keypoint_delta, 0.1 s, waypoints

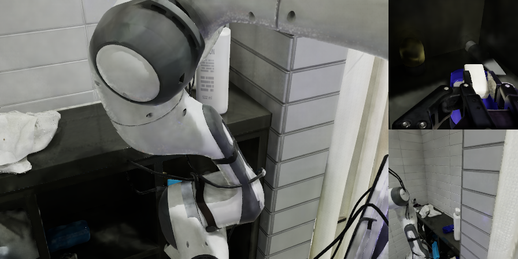R 23 673 804, 2 33 94, 100 1 -2, 26. Camera 738, 0 51 86, 100 0 0

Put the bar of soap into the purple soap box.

R498519507525503499474502501
